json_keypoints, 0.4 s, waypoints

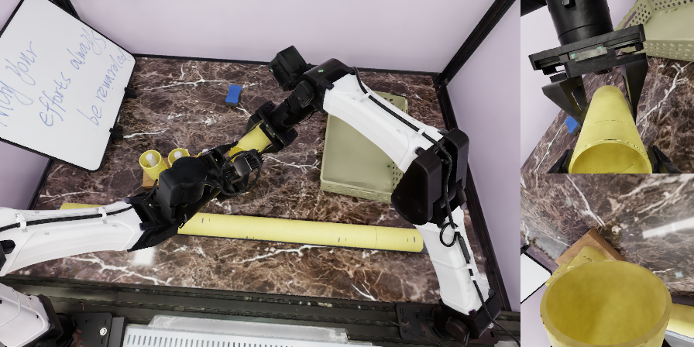R 389 -1 123, -10 62 -78, -64 -64 -43, 52. L 334 30 156, 75 -58 -31, -63 -51 -58, 52. Camera 0 5 724, 45 -3 -89, -2 -100 2
{"right": {"points": [401.7, -75.5, 216.4, 412.4, 21.7, 138.3, 366.6, -24.0, 107.8]}, "left": {"points": [243.0, 99.4, 193.6, 310.9, 11.7, 135.3, 356.3, 48.5, 177.1]}}

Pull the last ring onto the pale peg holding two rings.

{"right": {"points": [406.9, -78.9, 212.7, 405.1, 5.6, 126.1, 385.2, -14.3, 112.6]}, "left": {"points": [228.2, 108.7, 200.1, 309.4, 32.0, 153.6, 329.2, 48.4, 171.9]}}
